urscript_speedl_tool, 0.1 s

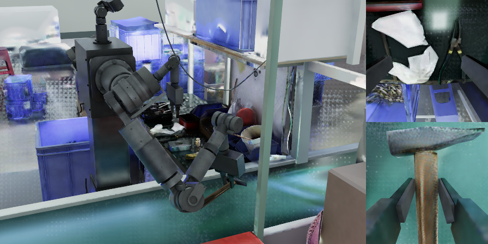R 179 807 1506, 18 97 19, 75 -1 -66, 26. L -44 758 2219, 0 100 1, 34 1 -94, 80. Camera 871, 0 34 94, 100 0 0

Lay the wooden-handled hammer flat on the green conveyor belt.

speedl(in_tool([-0.085, 0.257, -0.014, -0.20, -0.05, 0.64]), a=5) # right
rq_move(255) # right
speedl(in_tool([0.000, 0.000, 0.000, 0.00, 0.00, 0.00]), a=5) # left
rq_move(0) # left
